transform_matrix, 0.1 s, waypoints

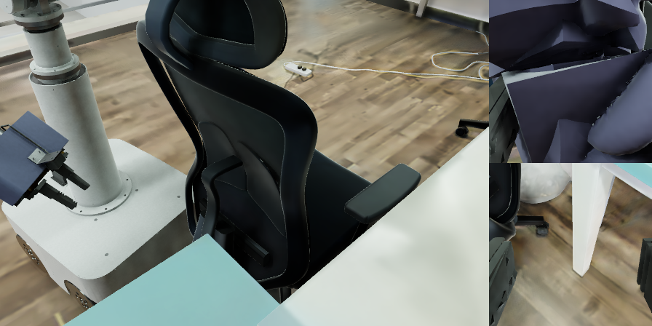R 374 -299 875, 63 34 -70, 48 -88 1, 41. L 52 490 648, 88 -36 -30, -38 -93 0, 33. Camera 906 -510 1353, -46 62 -64, 80 60 0
right matrix: 0.616 0.477 0.627 0.374 0.339 -0.879 0.336 -0.299 0.712 0.006 -0.703 0.875; gripper: 0.041
left matrix: 0.276 -0.377 0.884 0.052 -0.116 -0.926 -0.358 0.490 0.954 -0.004 -0.300 0.648; gripper: 0.033

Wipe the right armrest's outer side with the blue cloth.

right matrix: 0.615 0.482 0.624 0.374 0.342 -0.876 0.340 -0.299 0.710 0.005 -0.704 0.875
left matrix: 0.271 -0.379 0.885 0.058 -0.120 -0.925 -0.360 0.490 0.955 -0.008 -0.296 0.639; gripper: 0.022
